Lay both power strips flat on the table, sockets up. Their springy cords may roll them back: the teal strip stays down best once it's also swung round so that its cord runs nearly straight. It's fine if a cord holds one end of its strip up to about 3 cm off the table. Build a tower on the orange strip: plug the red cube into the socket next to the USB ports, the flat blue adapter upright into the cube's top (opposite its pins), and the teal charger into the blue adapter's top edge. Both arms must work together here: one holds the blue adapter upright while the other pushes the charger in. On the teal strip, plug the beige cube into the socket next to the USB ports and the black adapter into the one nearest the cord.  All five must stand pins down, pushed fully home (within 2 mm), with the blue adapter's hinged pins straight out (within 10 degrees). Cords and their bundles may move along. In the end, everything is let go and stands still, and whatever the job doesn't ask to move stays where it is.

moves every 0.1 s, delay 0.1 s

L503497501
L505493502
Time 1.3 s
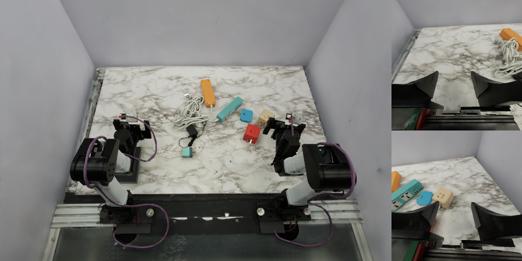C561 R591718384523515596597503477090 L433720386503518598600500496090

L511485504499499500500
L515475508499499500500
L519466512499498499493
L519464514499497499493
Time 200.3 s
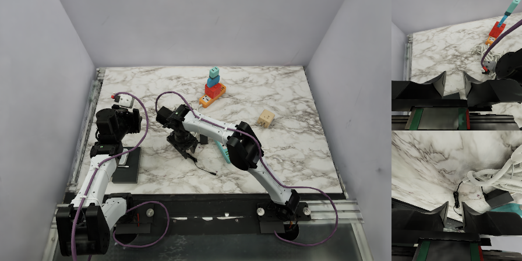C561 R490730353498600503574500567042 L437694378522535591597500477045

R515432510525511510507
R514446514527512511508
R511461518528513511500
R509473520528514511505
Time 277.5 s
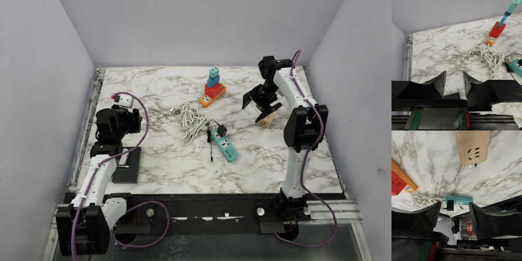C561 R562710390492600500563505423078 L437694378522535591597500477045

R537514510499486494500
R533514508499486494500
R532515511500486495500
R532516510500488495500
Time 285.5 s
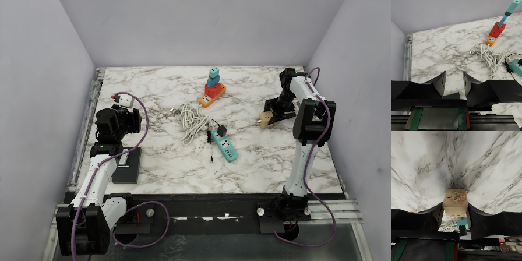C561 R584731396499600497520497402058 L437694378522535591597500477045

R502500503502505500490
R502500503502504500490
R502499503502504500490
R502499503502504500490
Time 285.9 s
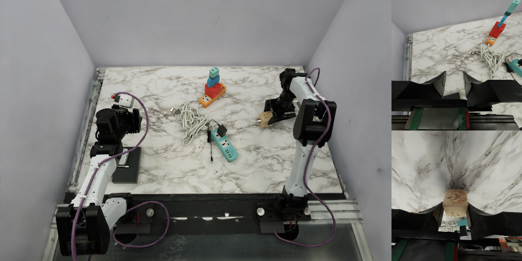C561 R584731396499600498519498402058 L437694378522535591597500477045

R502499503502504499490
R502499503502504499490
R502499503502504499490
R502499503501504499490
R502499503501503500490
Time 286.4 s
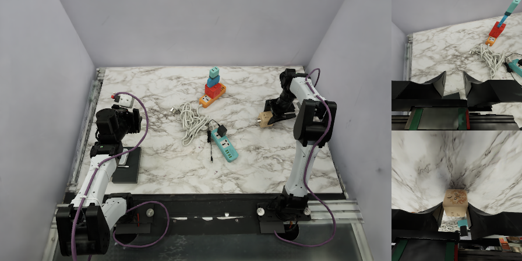C561 R584731396499600499517499401058 L437694378522535591597500477045

R502499503
R502499502
R502499502
R501499501
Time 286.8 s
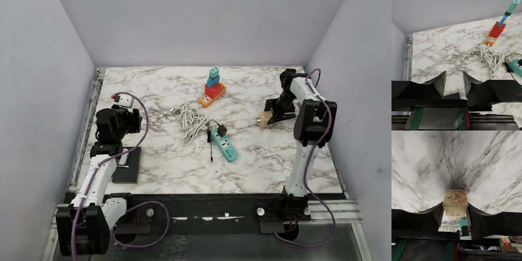C561 R584731397499600499515499401058 L437694378522535591597500477045

R501499501
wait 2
R501499501500499499515
R501499501500499499515
R500499500500499499514
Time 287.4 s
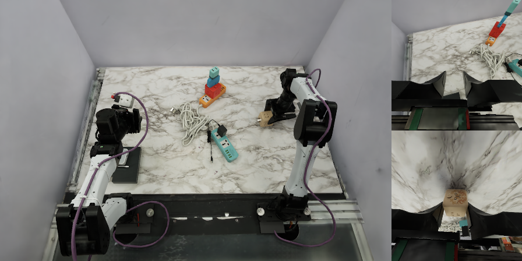C561 R585731397500600500515500401069 L437694378522535591597500477045

R498499498
R497499497
R496499497
R496499498
R496498499499499504500
R496498498498499508500
R495497498497499515500
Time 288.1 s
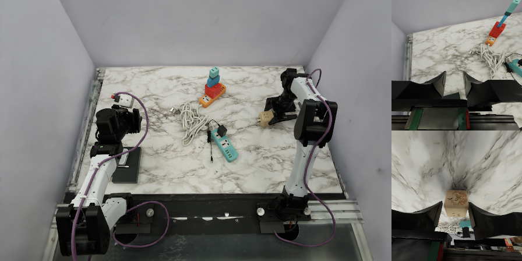C561 R585731398500600500514500401071 L437694378522535591597500477045

R495496498496499520500
R495498497496499524500
R492498495496499527500
R488500494496498526500
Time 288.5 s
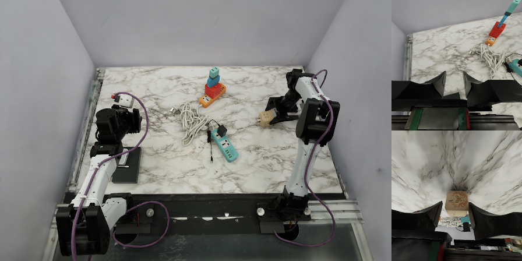C561 R587732398484599498513500401071 L437694378522535591597500477045

R485501496497497525500
R486499497498497520500
R487497498499498517500
R489496498499498515500
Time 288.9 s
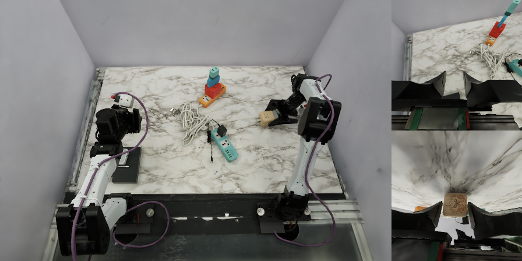C561 R585735397468595494514498401071 L437694378522535591597500477045

R491494499500499511500
R493495499500499509500
R494494498499499507500
R495494498499499506500
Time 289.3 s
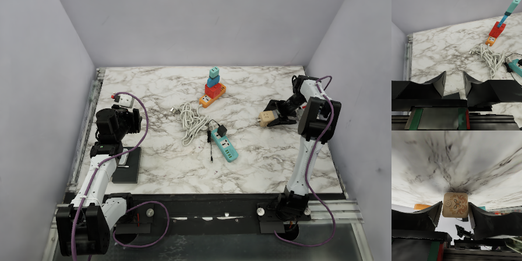C561 R584735397463593494514500401071 L437694378522535591597500477045

R496495498499500506460
R496495498499500505460
R496496499500500505460
R497496499500500503460
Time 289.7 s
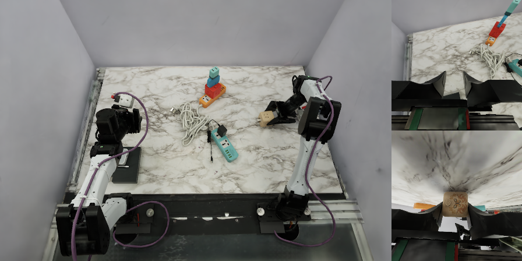C561 R583734397461592493515499401057 L437694378522535591597500477045

R497496500500500503460
R498497500500500501460
R499497501
hold
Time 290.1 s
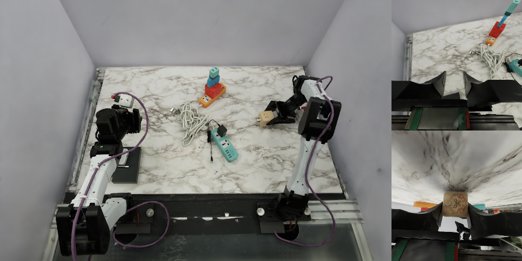C561 R583734396459591493515499401057 L437694378522535591597500477045

hold
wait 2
R500492500
R500485500
R497468498503498499490
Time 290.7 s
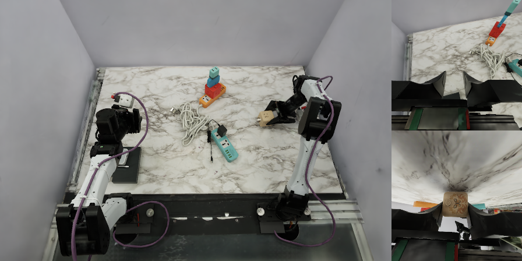C561 R583733397459591493515499401057 L437694378522535591597500477045

R494454496506496497490
R489446491512491495490
R484439489518487492490
R481440487522484490490
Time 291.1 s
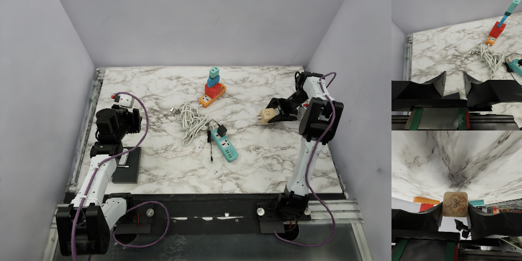C561 R582722396460592497518505402057 L437694378522535591597500477045

R478449484522482488490
R480463486522482487490
R484471489523482487490
R486476491524483487490
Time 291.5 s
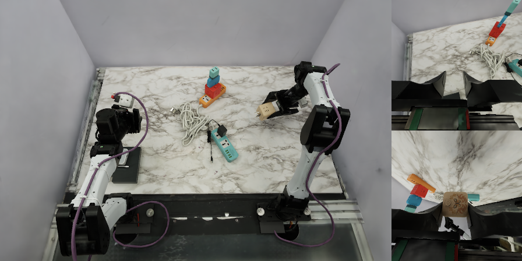C561 R574707389466594507535520408057 L437694378522535591597500477045

R486476494525483486490
R486477496527483486490
R486478498527483486490
R486481498528483487490
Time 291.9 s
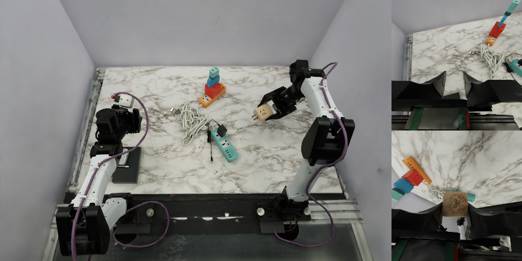C561 R568701384472594519552532421057 L437694378522535591597500477045

R487483500528484487490
R487485501528484487490
R486484503529484487490
R485484504530484487490
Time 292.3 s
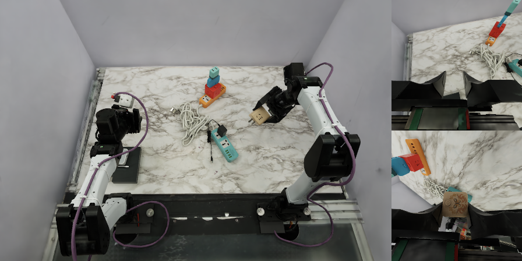C561 R562697379475591532567540437057 L437694378522535591597500477045

R485484505531484487490
R485484505531485488490
R485484507532485488490
R485484508532486489490
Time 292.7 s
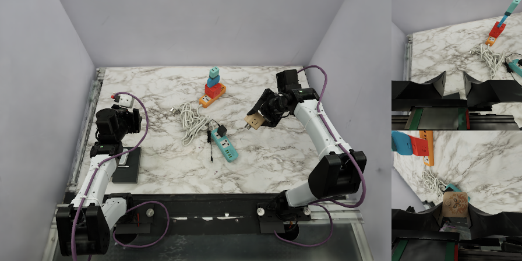C561 R556695374475586545579544459057 L437694378522535591597500477045

R485484509532486489490
R484483509533486489490
R484483510533486489490
R483483509534486490490
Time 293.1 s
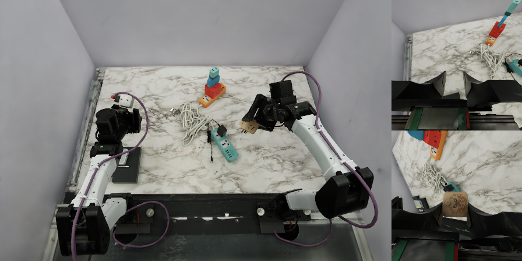C561 R551694369473578556589543482057 L437694378522535591597500477045

R483483510534487491490
R483484510534487491490
R482484510534487492490
R481485511535487493490
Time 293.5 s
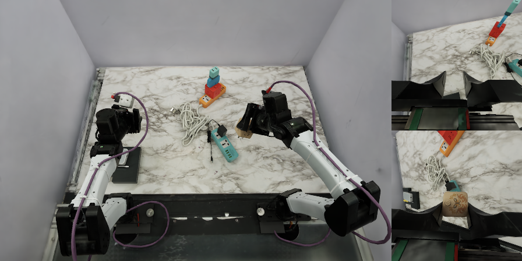C561 R545696365469569565593536506057 L437694378522535591597500477045

R480486510535487493490
R480489510535488494490
R479489510536488495490
R479491510536488496490
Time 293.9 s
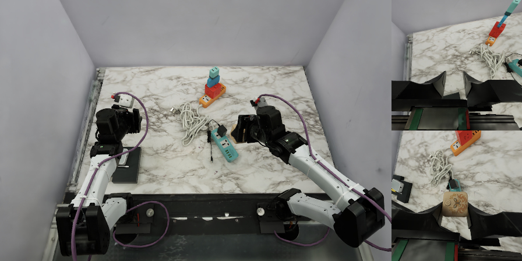C561 R540700361461559571592524530057 L437694378522535591597500477045

R479491509536488497490
R479490511535490498490
R481488512533492500490
R486482515529496503490
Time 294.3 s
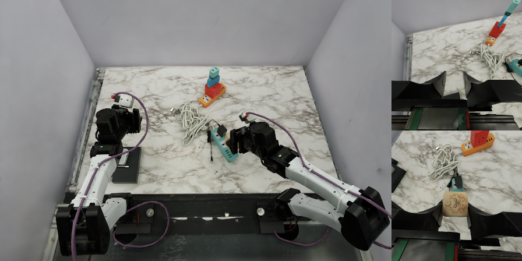C561 R534709358454550573587510549057 L437694378522535591597500477045

R490481518524499505490
R493481519520502506490
R495485517517503506490
R497488515515503506490
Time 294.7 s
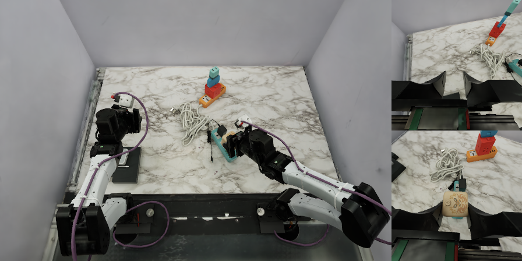C561 R532710359450543575584504554057 L437694378522535591597500477045

R497487513514503506490
R497486513513504507490
R497486513513504507490
R498487513512504507490
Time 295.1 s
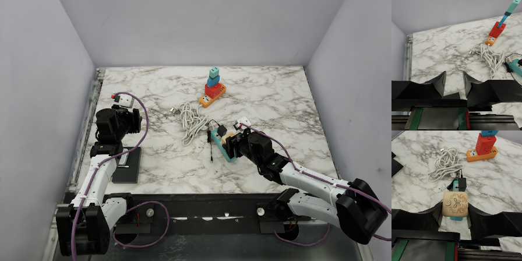C561 R532713359450542576584503554057 L437694378522535591597500477045

R498485512512504506490
R499482512512504506490
R499479512512504507490
R499480511511504506490
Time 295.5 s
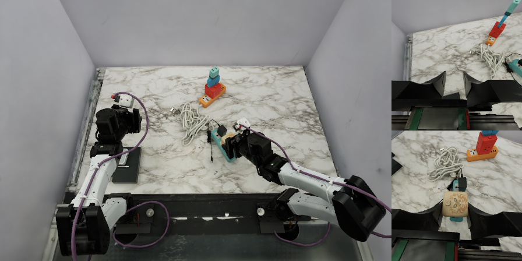C561 R532714360450541576584502554057 L437694378522535591597500477045

R500482510511504506490
R500482510510504506490
R499482510510504506490
R497480510509503506490
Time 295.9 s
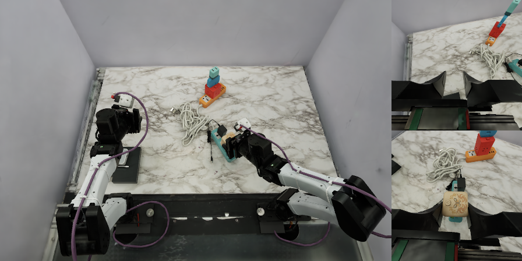C561 R533714360451540578585501553057 L437694378522535591597500477045

R495479509509502506490
R495483507507501505490
R496487504505500504490
R497492502503500503490
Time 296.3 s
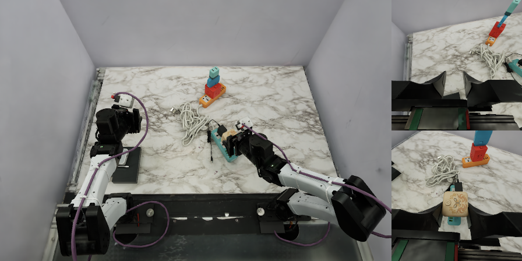C561 R533710363452533582587501550057 L437694378522535591597500477045

R498496500
hold
hold
hold
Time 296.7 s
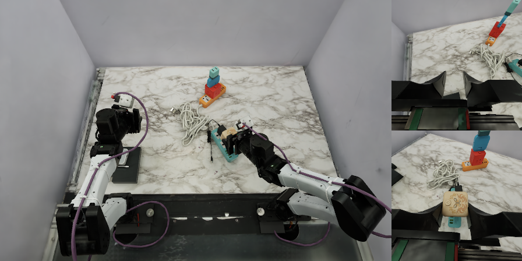C561 R532709363452531582587501550057 L437694378522535591597500477045

hold
R498504500
R497506502500500499490
R497506502
R497508504
R498509504
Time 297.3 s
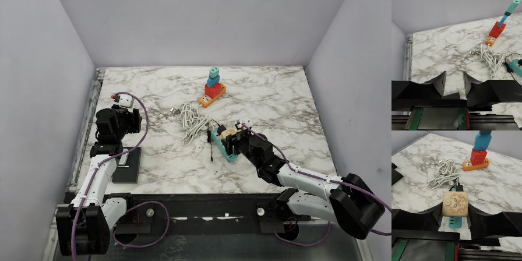C561 R531710363451531582586501551057 L437694378522535591597500477045

R499507504
R499506503
R499503503
R499503503501501499490
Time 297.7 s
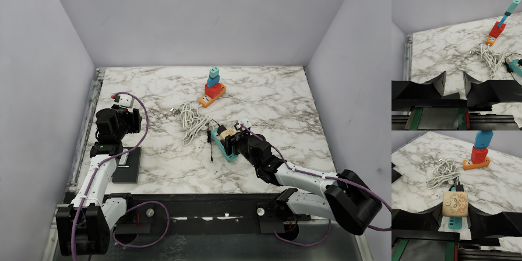C561 R531712363452531582586501550057 L437694378522535591597500477045

R499504503
R500505502
R500505502
R501504502
